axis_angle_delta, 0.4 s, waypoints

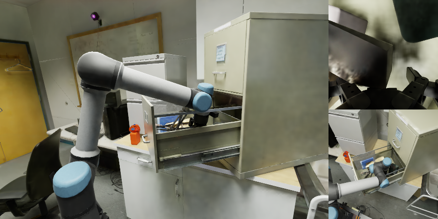R 553 -250 194, 12 20 -97, -41 -88 -23, 85. Camera -228 -553 563, 81 53 -23, 54 -84 -6

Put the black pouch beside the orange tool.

position: -0.5 -1.7 0.7; rotation: -0.78 0.57 -0.26 7.4; gripper: 8.5
